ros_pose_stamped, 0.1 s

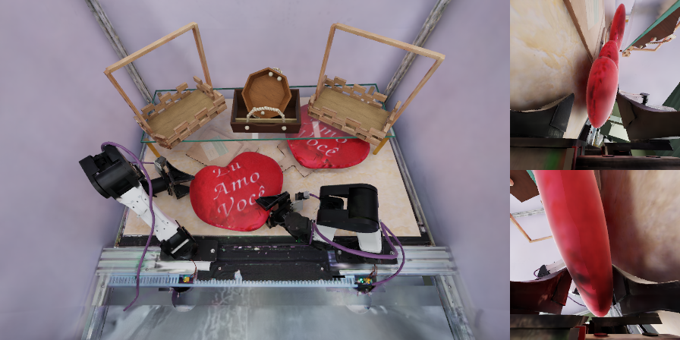R 157 58 63, 74 62 -25, -26 -8 -96, 72. L 249 331 55, 48 -84 -26, 11 -24 96, 88. Camera -135 38 863, 48 4 -88, 2 -100 -4
right_pose: {position: {x: 0.1573, y: 0.0580, z: 0.0626}, orientation: {x: -0.698, y: 0.373, z: -0.229, w: 0.566}}
right_gripper: {position: 0.0724}
left_pose: {position: {x: 0.2488, y: 0.3315, z: 0.0551}, orientation: {x: 0.770, y: 0.194, z: 0.165, w: 0.585}}
left_gripper: {position: 0.0884}

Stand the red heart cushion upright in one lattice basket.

right_pose: {position: {x: 0.1573, y: 0.0562, z: 0.0569}, orientation: {x: -0.706, y: 0.370, z: -0.234, w: 0.557}}
right_gripper: {position: 0.0323}
left_pose: {position: {x: 0.2465, y: 0.3191, z: 0.0566}, orientation: {x: 0.759, y: 0.210, z: 0.161, w: 0.595}}
left_gripper: {position: 0.0892}
